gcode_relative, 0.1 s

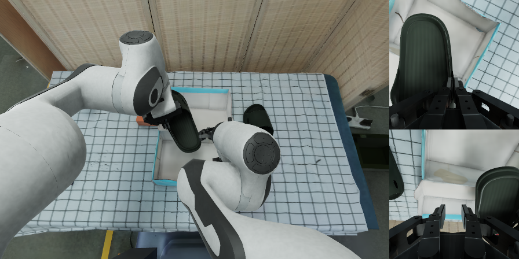R 482 -101 229, 48 15 -86, -15 99 9, 26. L 516 59 211, -17 -6 -98, -38 93 1, 3. Camera 230 -35 861, 38 0 -93, -2 -100 -1

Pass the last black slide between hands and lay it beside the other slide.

T1 G91 G1 X1.1 Y2.4 Z0.6 A0.0 B0.0 C0.0 S26.2
T2 G91 G1 X0.9 Y-2.5 Z-0.5 A0.2 B0.0 C-0.8 S0.2
